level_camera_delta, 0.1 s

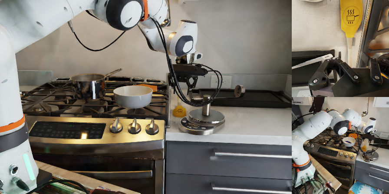R 171 338 1146, -2 97 24, -99 -5 15, 62. Camera 414, 0 30 95, 100 1 0

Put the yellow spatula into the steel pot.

R496526497503495503478
